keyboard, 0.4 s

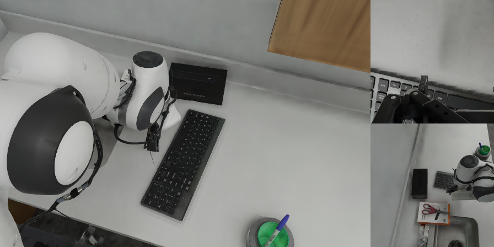R -84 867 499, 0 100 -3, 17 3 99, 82. Camera 911, 0 84 54, 100 0 0

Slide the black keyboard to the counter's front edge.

> d5 f6 s9 e5 x1
